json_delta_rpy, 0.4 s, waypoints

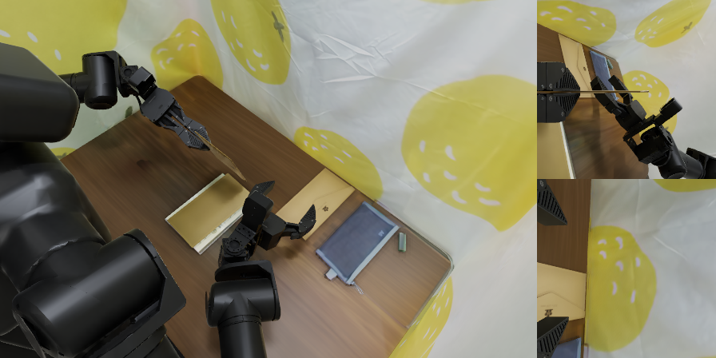R 427 -192 94, 93 17 -32, 15 -99 -6, 107. L 347 30 169, 12 -94 -32, -95 -1 -32, 2. Camera 57 -451 838, 40 38 -84, 68 -73 -1

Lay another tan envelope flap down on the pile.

{"right": {"position": {"x": 30.9, "y": -30.2, "z": -56.4}, "rotation": {"roll": -4.3, "pitch": 22.0, "yaw": -10.1}, "grip": 1.00}, "left": {"position": {"x": -45.0, "y": -11.1, "z": -26.1}, "rotation": {"roll": 22.4, "pitch": -31.6, "yaw": -24.4}, "grip": 0.00}}
